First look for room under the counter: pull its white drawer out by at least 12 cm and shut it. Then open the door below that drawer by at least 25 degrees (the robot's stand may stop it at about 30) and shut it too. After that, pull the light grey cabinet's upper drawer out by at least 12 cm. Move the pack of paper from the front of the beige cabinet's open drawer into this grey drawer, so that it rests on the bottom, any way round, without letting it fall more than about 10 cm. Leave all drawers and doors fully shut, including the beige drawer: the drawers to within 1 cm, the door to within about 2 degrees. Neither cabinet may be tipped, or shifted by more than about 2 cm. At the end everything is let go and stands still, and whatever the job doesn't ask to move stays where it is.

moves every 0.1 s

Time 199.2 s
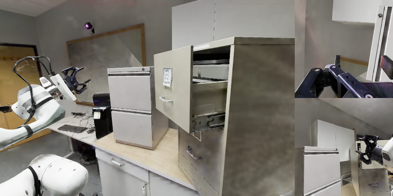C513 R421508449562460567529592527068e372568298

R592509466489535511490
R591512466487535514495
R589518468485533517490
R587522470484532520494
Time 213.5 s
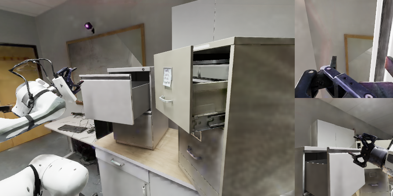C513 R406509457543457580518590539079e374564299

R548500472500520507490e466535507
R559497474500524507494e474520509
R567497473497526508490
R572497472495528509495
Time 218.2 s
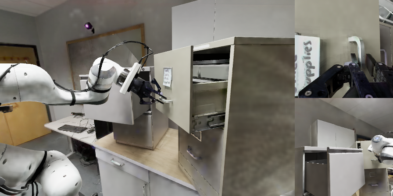C513 R520541403585550484447584484017e383529328

R501503502500499499478
R499504501500500500488
R499504501500500500488
R499504501500500500488
R499504501
R499504501
R499504501
R499504501
R494504500
R489504498
R484504497
R479504495
R474504494
R468504492
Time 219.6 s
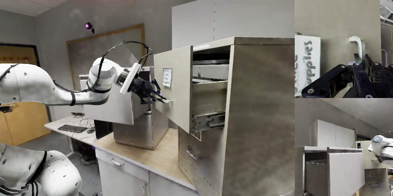C513 R520541403585550484448584484012e382529328

R453504487
R440504483
R425504479
R415504476
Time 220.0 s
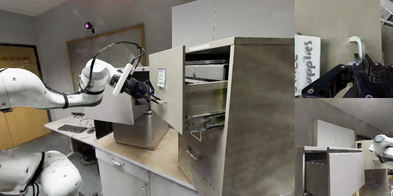C513 R511541400586549484449585485012e378535323

R415504476
R419504477
R438504483
R456504488
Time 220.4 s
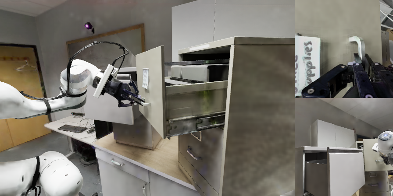C513 R495541396586548483449585486012e371545315

R471504493499498502532
R480504495499498503532
R484504496499499503531
R486505495498499504522
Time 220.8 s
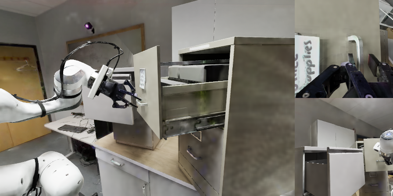C513 R491541395586548485450585486035e370549312

R490505496498499503513
R494504497
R497503498
R499502499
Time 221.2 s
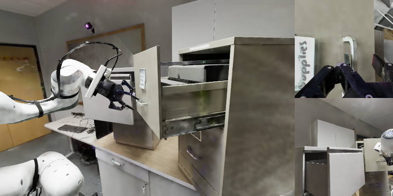C513 R489542394585550485448584484044e369551311

hold
hold
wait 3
R489492503500501500505
R478484505499502501505
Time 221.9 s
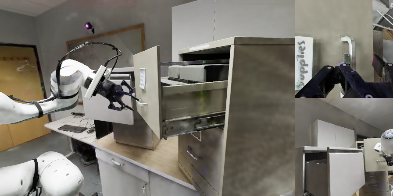C513 R488542394585550484447584484047e369551311

R471468508500503502510
R470454510501503503506
R475439513502504505511
R481429517503504507506
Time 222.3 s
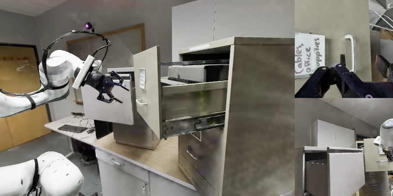C513 R477531395584552484446583486058e368549314

R491424521504504509510
R499422524505504511505
R507424525506503511509
R512426525507502512505
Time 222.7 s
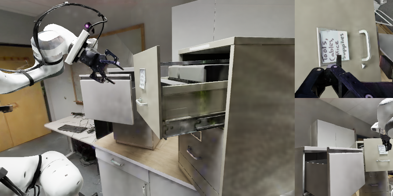C513 R472510400580559487440579492069e372538323

R518430524508501512509
R522433522509500512505
R530438521509499513510
R535443520510499513506
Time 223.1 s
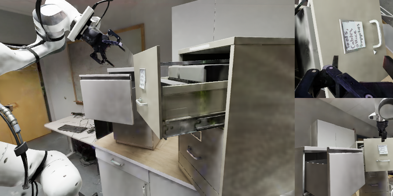C513 R475493405573568494432573497079e381527334

R543449519511498514507
R548454519511497514500
R555461517511495515500
R559467516511495515500
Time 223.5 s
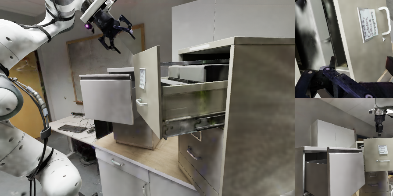C513 R485482409563577506422563500083e395519346

R563476514511494514500
R565483514510494514500
R565496512508493514500
R563506511506493513500
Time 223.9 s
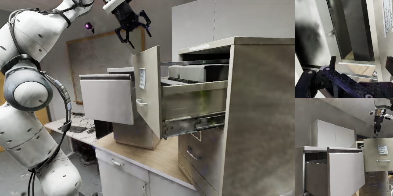C513 R501480412548585519413550499083e411516357

R561519508503493514500
R558528505501493514500
R553536500500492515500
R549541495499492515500
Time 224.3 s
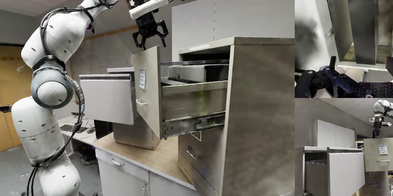C513 R514490414529592526406533489083e426516366

R540544488499491516500
R532545483499490517500
R519543480498491517500
R511541477498491517500
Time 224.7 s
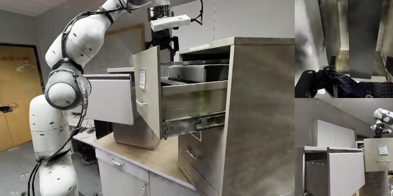C513 R519504410506596529404513476083e436519369

R508527483498495511500
R509514488498499505500
R509504492
R509500494
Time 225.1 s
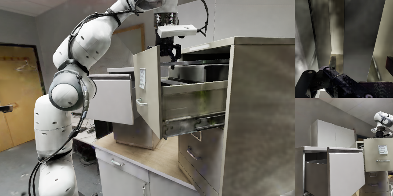C513 R519509408497596528404506471083e440520369

R509500494499503499500
R511501494499503499500
R511502495
R509502496
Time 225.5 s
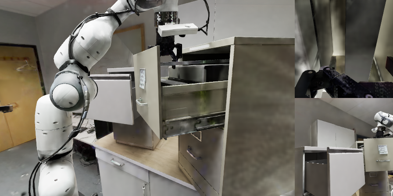C513 R521509407498596528404506473083e441521370

R505502498
hold
hold
R498498500
